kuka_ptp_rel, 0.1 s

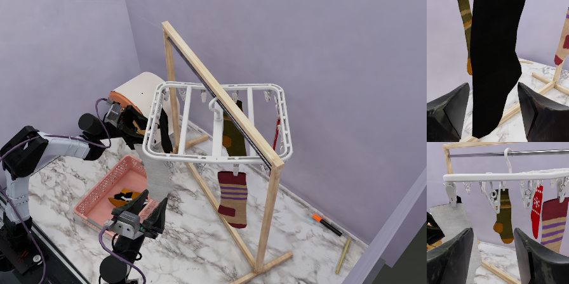R joints 50 46 50 26 28 -16, 252 -139 470, 86 29 43, 32 -95 0, 49. L joints -4 110 65 76 48 -25, 486 139 303, 52 -78 33, -83 -55 1, 61. Camera -86 -638 1371, 48 43 -76, 67 -74 0

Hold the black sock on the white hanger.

L: PTP_REL {A1 -0.42, A2 0.49, A3 0.92, A4 -0.59, A5 -0.39, A6 0.19}
L: GRIP(61.6)
